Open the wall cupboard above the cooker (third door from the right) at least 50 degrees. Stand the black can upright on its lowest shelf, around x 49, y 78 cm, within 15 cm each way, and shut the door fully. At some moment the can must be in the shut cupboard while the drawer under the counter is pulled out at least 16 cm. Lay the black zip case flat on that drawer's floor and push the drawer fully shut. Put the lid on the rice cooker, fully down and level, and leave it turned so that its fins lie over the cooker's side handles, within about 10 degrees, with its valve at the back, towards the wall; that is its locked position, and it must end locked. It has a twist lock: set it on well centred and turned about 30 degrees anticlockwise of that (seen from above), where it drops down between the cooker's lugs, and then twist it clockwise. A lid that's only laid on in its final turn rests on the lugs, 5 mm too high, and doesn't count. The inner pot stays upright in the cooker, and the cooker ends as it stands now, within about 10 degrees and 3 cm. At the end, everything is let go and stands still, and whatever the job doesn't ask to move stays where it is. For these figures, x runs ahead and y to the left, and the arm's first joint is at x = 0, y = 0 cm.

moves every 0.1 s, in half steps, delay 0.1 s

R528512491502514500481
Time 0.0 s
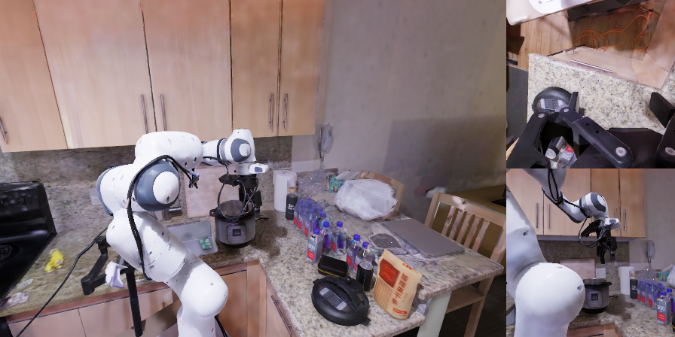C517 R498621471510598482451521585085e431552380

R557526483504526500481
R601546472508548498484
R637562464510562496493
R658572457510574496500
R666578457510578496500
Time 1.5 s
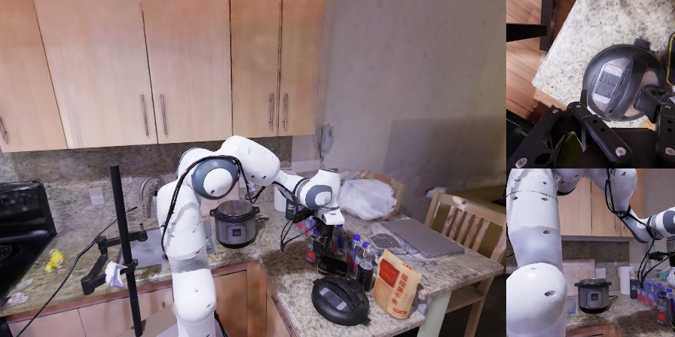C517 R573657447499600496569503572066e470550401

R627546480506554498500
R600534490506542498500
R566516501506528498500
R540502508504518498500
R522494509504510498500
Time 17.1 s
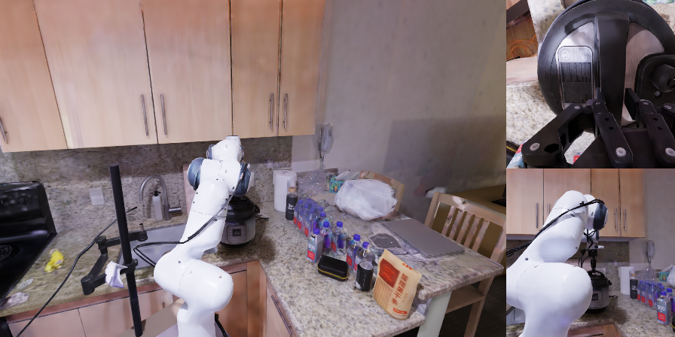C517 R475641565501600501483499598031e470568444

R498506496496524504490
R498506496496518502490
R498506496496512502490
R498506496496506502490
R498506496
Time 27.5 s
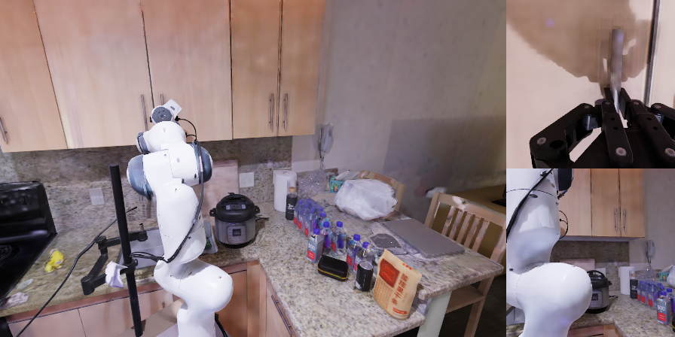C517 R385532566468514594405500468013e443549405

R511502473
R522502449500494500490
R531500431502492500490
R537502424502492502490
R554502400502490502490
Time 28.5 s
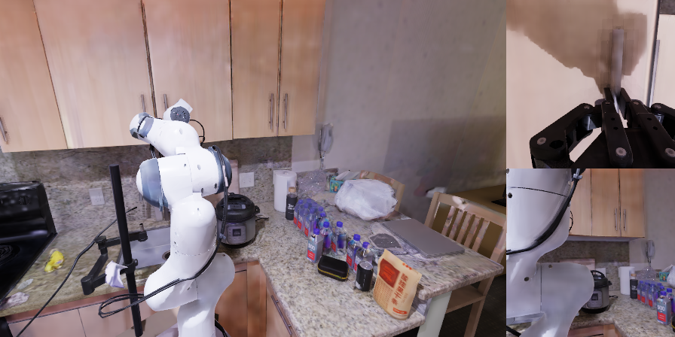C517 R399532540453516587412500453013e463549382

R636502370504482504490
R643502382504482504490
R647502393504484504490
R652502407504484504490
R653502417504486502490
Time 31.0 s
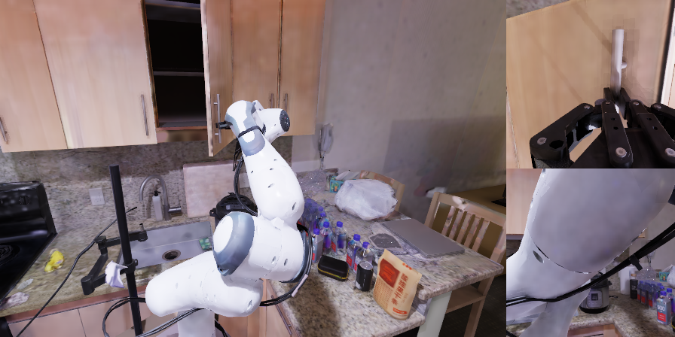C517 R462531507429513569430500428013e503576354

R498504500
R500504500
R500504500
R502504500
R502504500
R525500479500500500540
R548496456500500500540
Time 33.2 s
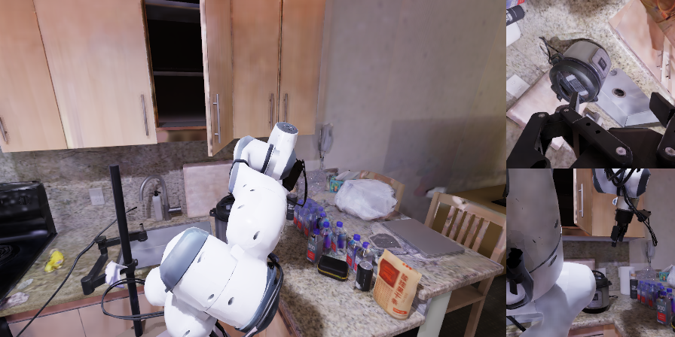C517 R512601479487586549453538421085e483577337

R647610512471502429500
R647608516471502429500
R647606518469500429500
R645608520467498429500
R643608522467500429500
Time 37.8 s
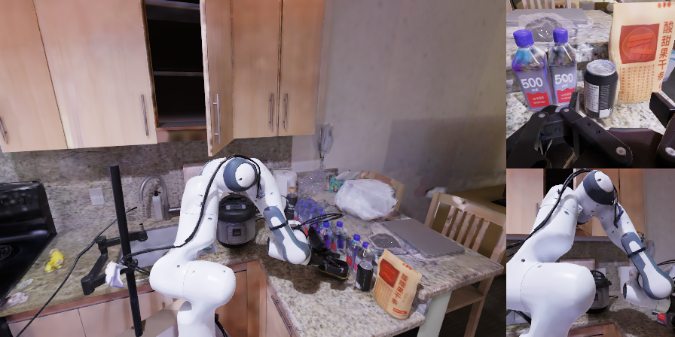C517 R605677464596528501501499400085e480564434

R619590525
R615580527
R599566526
R585558524
R557548524
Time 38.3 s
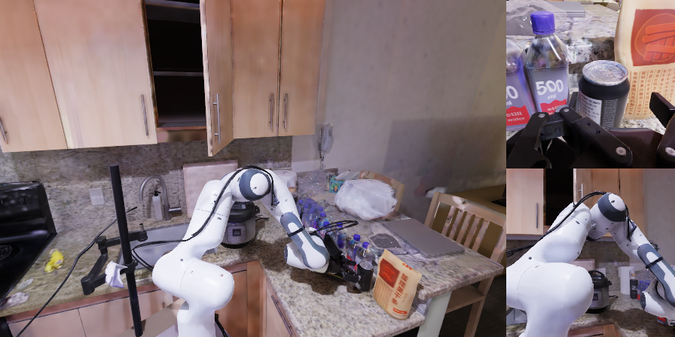C517 R621685464596527500501498400085e490576443

R535542522
R519538521
R511536520
R507530516
R504522508
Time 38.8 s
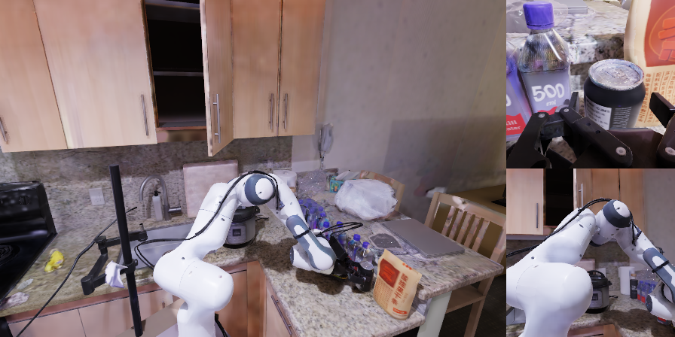C517 R626688466596527501502499400085e494581445

R502510502
hold
R500494498
R498492498
R498494498
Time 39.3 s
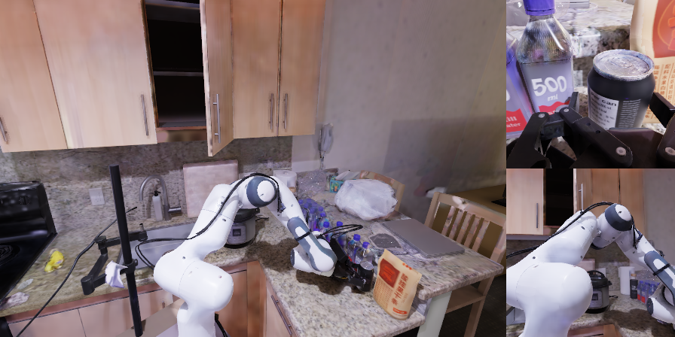C517 R627691467596528502502500400085e495584447

R496494498
R496494498
R496494498
R496494498
R496496498
R496496498
R496498496
R496498496
R496500496
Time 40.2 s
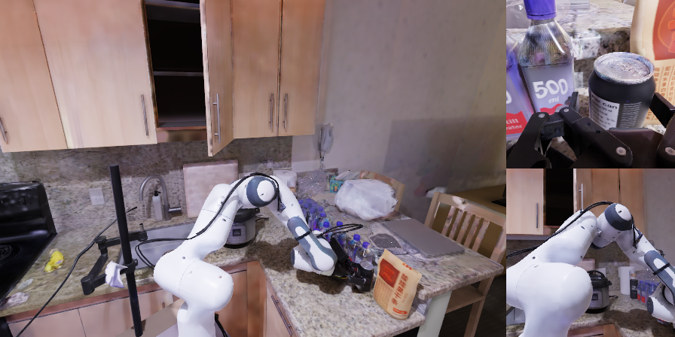C517 R627690467596528502502501400085e495584446

R496500498
hold
hold
hold
hold
R500500502498500500460
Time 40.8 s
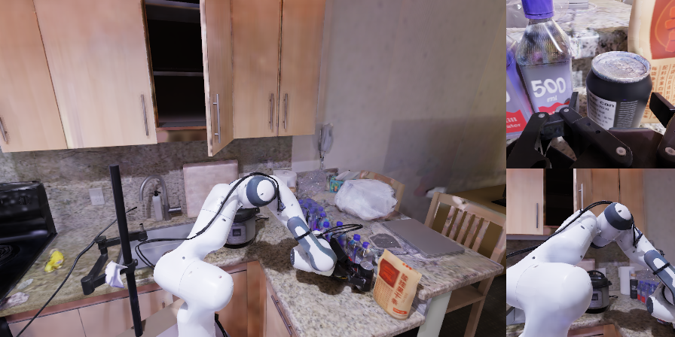C517 R627691467596528502502500400085e495583446

R500500502498500500460
R500500500500502500460
R500500500500502500460
R500500500500502500460
R500500500500502500460
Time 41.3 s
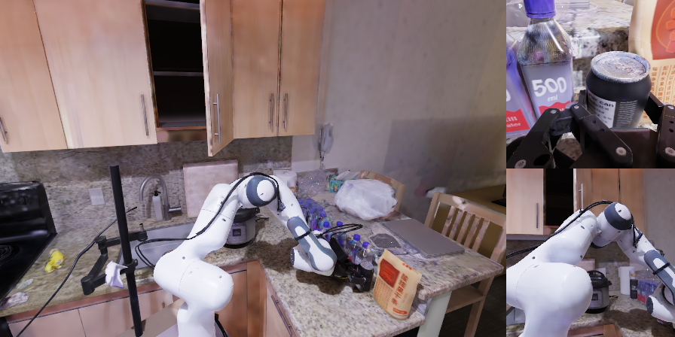C517 R627690467596528502502500400069e495583446

R500500500500502500460
hold
hold
hold
hold
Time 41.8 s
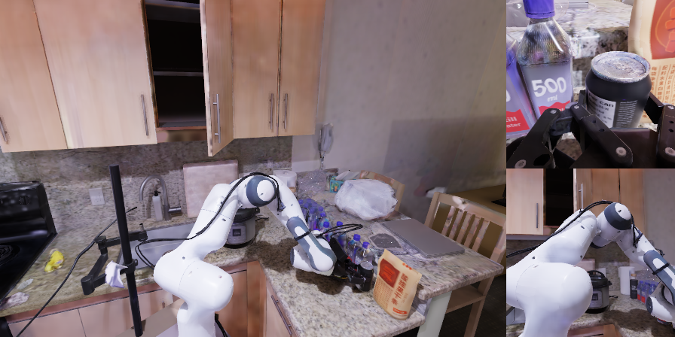C517 R627690467596528501501500400069e495583446

R490470500
R478440501
R456394502
R440350499
R410330508
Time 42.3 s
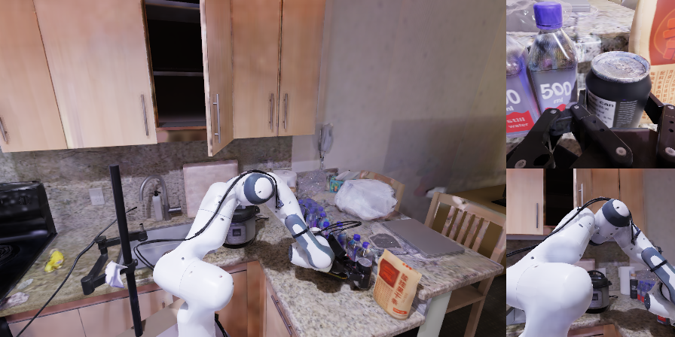C517 R624685468596529501501499400069e492578444

R386330513504498498490
R357358528
R340386539502496500490
R330404546
R330414550500496494490
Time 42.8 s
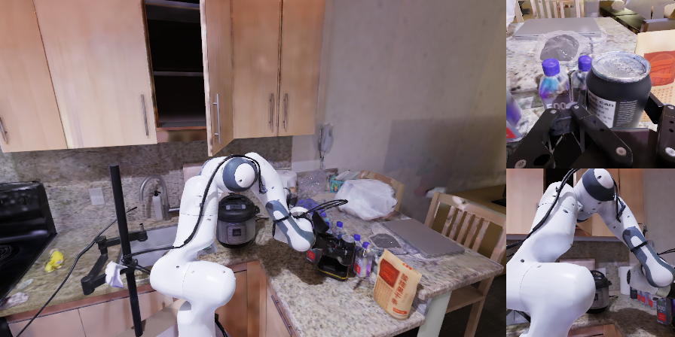C517 R600660478595531504504500400069e476558426

R334418551500496492490
R338418551502498492490
R342414551502498492490
R346412551502498492490
R348412553502498492490
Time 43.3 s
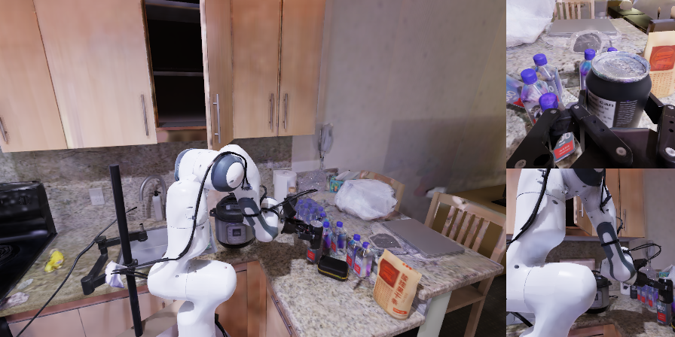C517 R568650492595531508508500400069e466550410

R350412553502496492490
R352412553502492492490
R354412552502486492490
R356408550502478492490
R356406548502472492490
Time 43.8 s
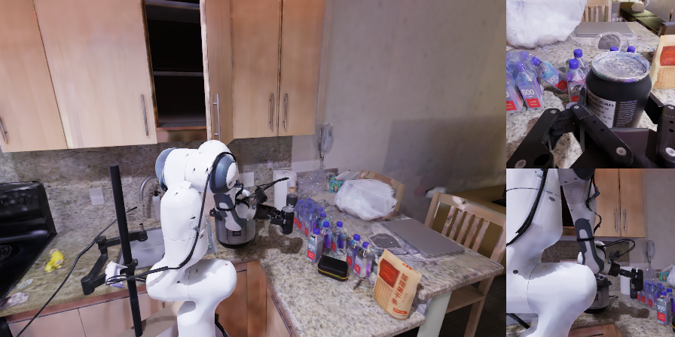C517 R540640504594531515516500401069e461548400

R362406542502466492490
R370408538504464494490
R391418527504466494490
R409428522504468496490
R405432524504464498490
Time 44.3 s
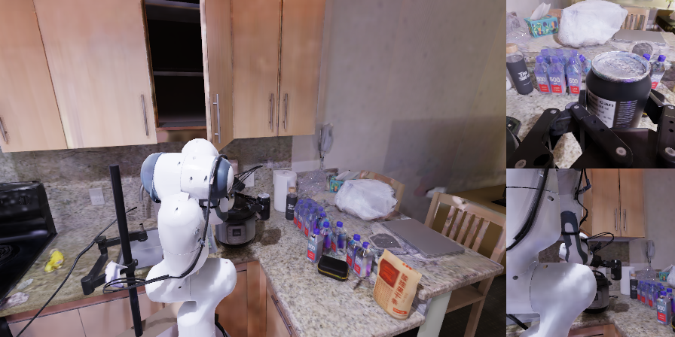C517 R513627514588529536538499408069e459548387

R395430529504458498490
R371420532506452498490
R353410532506448496490
R341406527506450496490
R337406521506452496490
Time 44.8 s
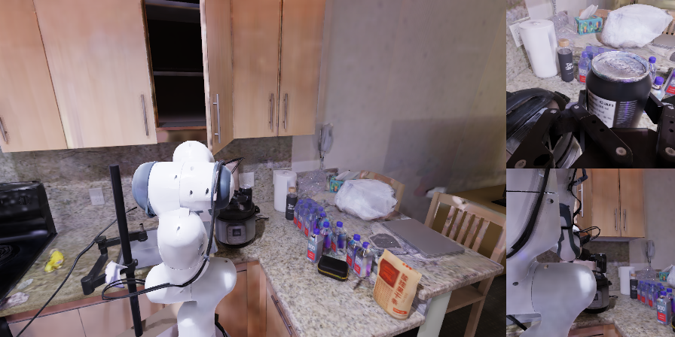C517 R489617521574531559563499422069e460550374

R334412511506456498490
R334418505506460500490
R336416503504464500490
R338414505504464500490
R345398517504466500490
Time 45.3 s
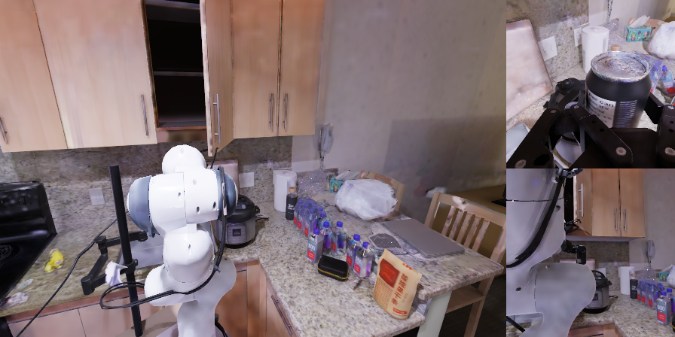C517 R453603522553529580584499445069e463553365

R351382531504466502490
R368362548504466502490
R381350563504466502490
R405338580502470502490
R422334594502472502490
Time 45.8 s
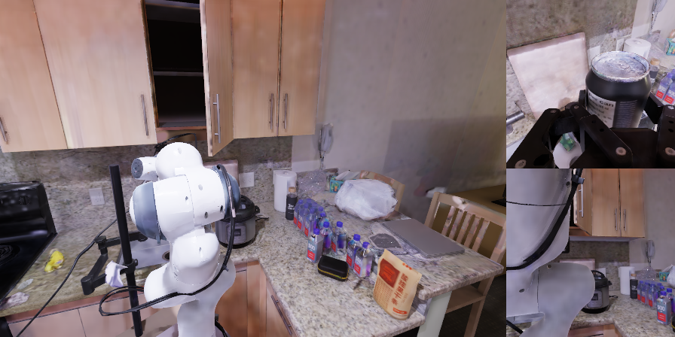C517 R430583525535528590593499464069e465553364

R439332609500474502490
R451332618500474502490
R455332624500474502490
R458330628500476500490
R456330628502476500490
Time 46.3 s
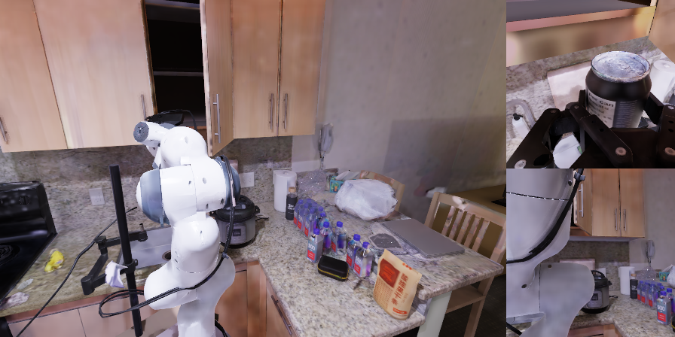C517 R420553537517529594598500482069e464550374

R452330628502476500490
R453342622502478500490
R455354616504480500490
R460384600504484500490
R466410586504488498490
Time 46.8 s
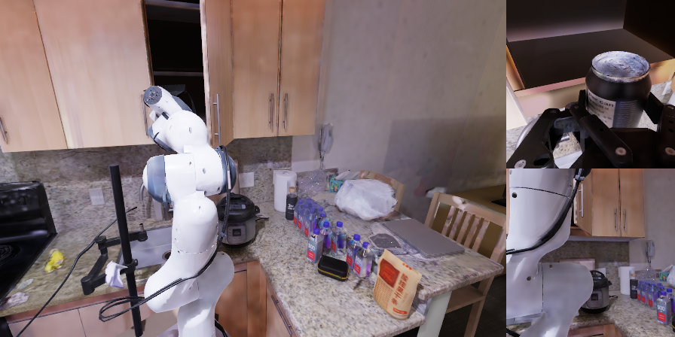C517 R414525552502530596600501498069e460548390

R475444567504494498490
R480468551
R486484539
R489490532
R493492528
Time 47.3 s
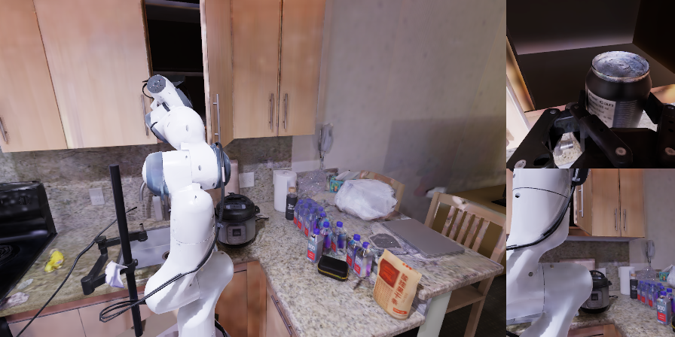C517 R411517558498528596600499503069e457548398

R493494526
R495496524
R495496518
R496496510
R500496502
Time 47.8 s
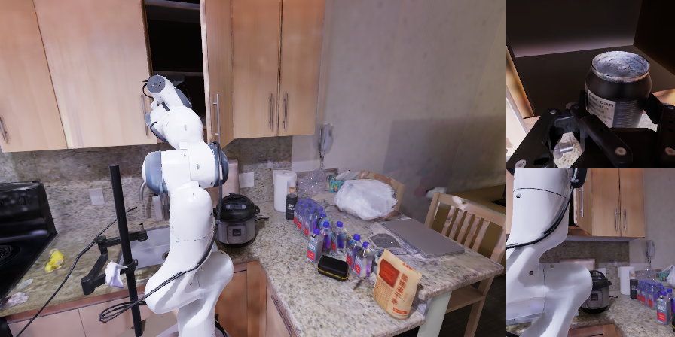C517 R410516561498528596600499502069e455548401

R502498498
R504500496
R504504494
R504504496
R502504494
R502504494
R502504494
R502504494
R502504494
R502504494
R502504494
R500504496
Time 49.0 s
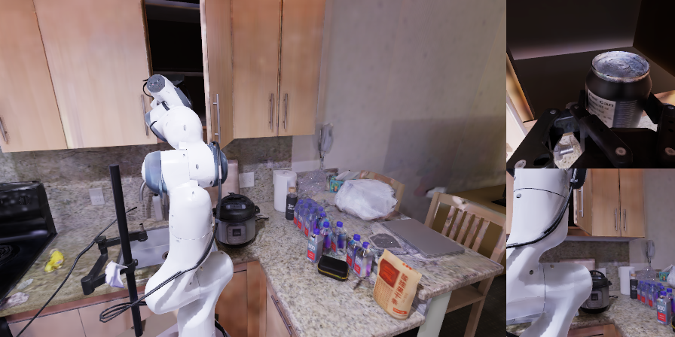C517 R411516562499528596600500501069e454548402

R500504496
R498504498
hold
hold
hold
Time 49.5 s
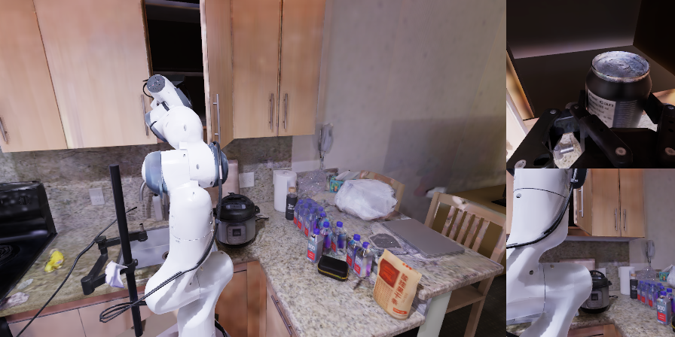C517 R410516561499528596600500502069e454548402

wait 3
R497500526
R490502552
R482506591
R475504623
R470500647
R467494662506500496490
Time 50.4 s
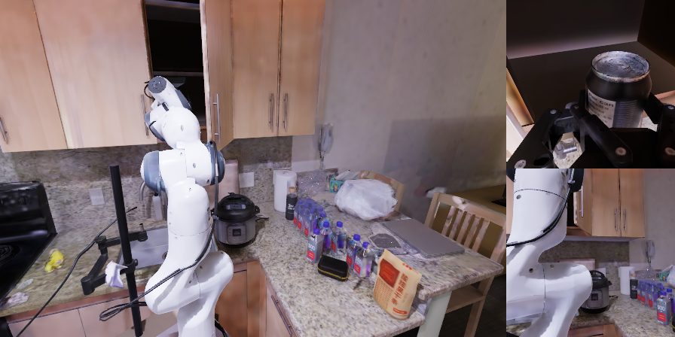C517 R408520571498531595600502501069e450550410

R469490658508500496490
R471488651510500494490
R477496617508500494490
R482504585508500494490
R488508555506500494490
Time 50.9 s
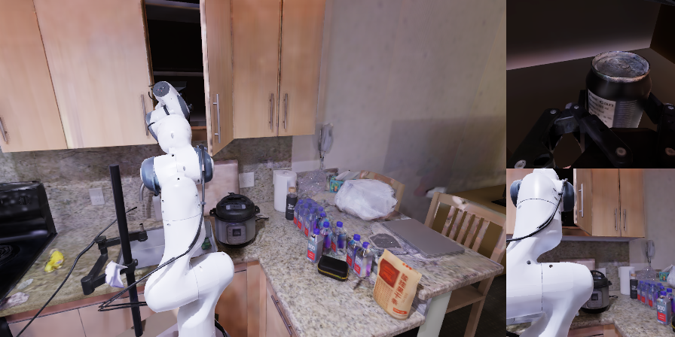C517 R404523592499530595600502501069e440558429

R494510534506500496490
R499502522
R501502518
R501502518
R501502518
R501502518
R501502518
R501502518
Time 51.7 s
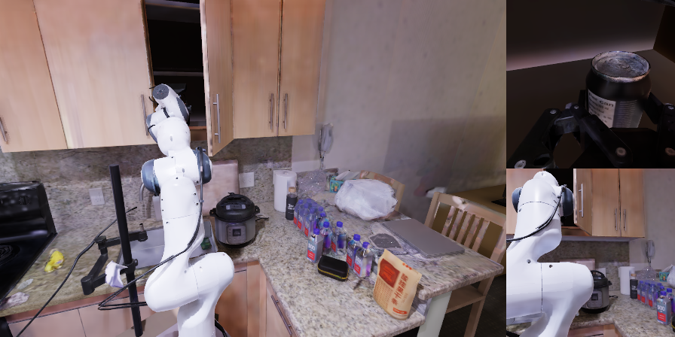C517 R403524594499529596600501501069e438560433

R501502516
R501502512
R498502508
hold
hold
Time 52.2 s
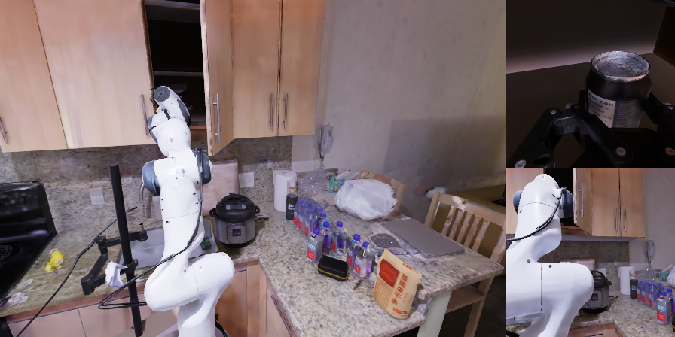C517 R403524596499527596600501501069e438561435

hold
R500502496
R500502496
R500502496
R500502496
R500502496
R500502496
R500502496
R500502496498500500516
R500502496498500500516
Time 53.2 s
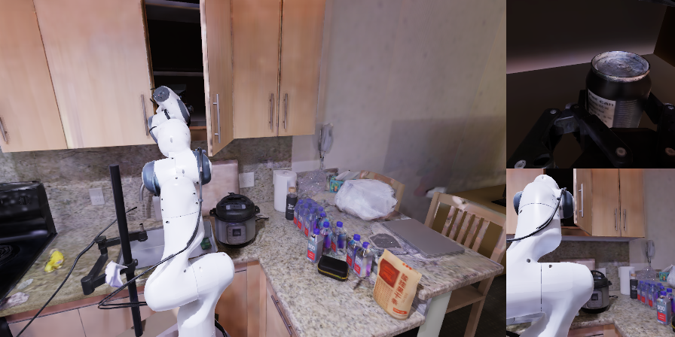C517 R403524596499527596600500501069e438562435

R500502496498500500516
R500502496498500500510
R502502496
R502502496
R502502496
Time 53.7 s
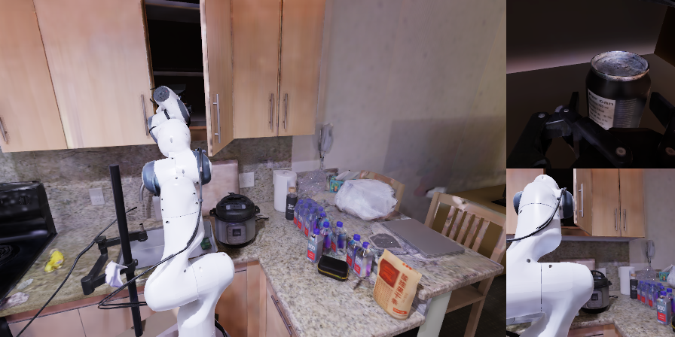C517 R403524596499527596600500501085e438562435

hold
hold
hold
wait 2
R503500472
R505498442
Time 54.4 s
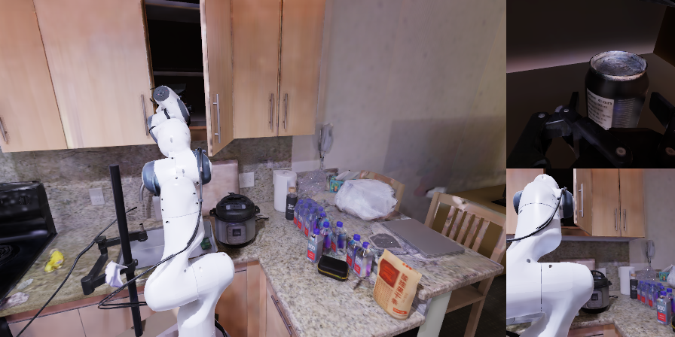C517 R403524596499528596600500501085e438561434

R510496401
R512494369498500506500
R523504345497504520500
R535516330495510530500
R546532322492516542500
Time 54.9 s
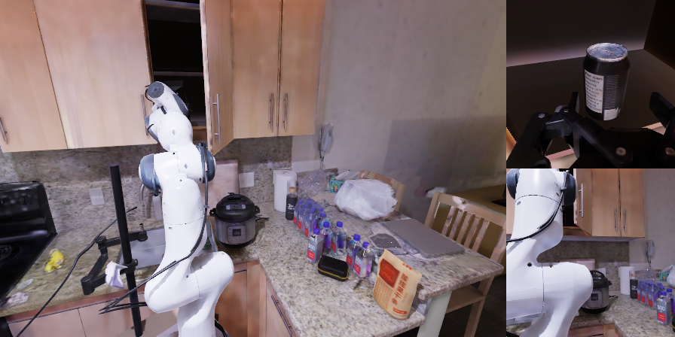C517 R405521579501528596600501498085e445553418

R552544316488520551500
R556550313486522557500
R560548313487524559500
R564548317487526559500
R568544321489528559500
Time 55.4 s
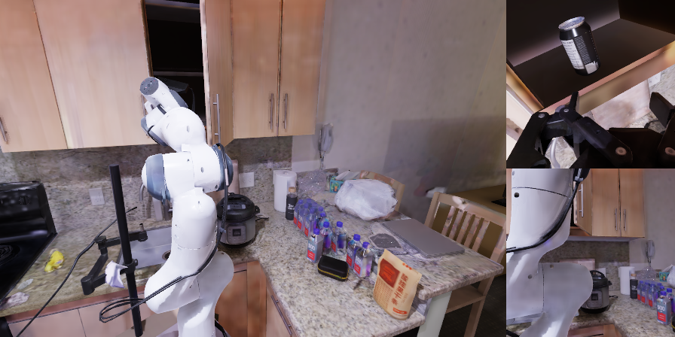C517 R413525544503537593593532484085e461549387

R568542327489530559500
R567540331489530561500
R561536349490528556500
R556532367492524550500
R544526402494520540500
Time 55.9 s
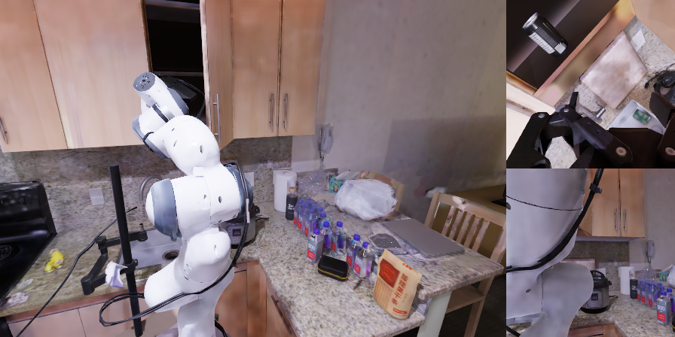C517 R423530516506544590577555468085e472554365

R535520430495516534500
R522512465499512524500
R514506491499508518500
R508500506501508512500
R507498514500506510500
